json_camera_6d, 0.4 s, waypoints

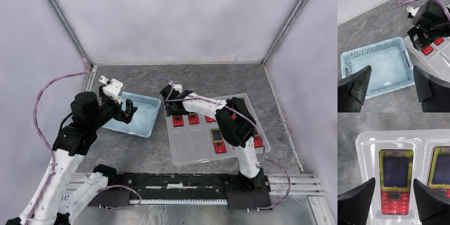R 42 1 950, -2 1 100, 99 -11 2, 68. L -168 -36 680, 46 -54 71, 86 47 -20, 80. Camera 857, -3 -50 -87
{"right": {"position": [0.042, 0.001, 0.950], "rotation": [-0.106, -0.994, 0.011, 0.994, -0.106, 0.022], "gripper": 0.068}, "left": {"position": [-0.168, -0.036, 0.680], "rotation": [0.223, -0.703, -0.675, 0.861, 0.467, -0.201], "gripper": 0.080}}

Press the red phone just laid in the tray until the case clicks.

{"right": {"position": [0.043, -0.007, 0.924], "rotation": [-0.103, -0.995, 0.013, 0.995, -0.103, 0.017], "gripper": 0.068}, "left": {"position": [-0.167, -0.036, 0.679], "rotation": [0.224, -0.701, -0.677, 0.857, 0.473, -0.207], "gripper": 0.081}}
